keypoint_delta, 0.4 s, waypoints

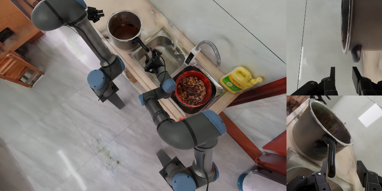R 36 890 501, -38 28 88, 54 -71 46, 48. L -306 929 839, 98 0 21, 0 100 0, 29. Camera 1819, 0 97 22, 100 0 0

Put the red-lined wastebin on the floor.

R507460481505496504500502499 L479468496500504501500495500
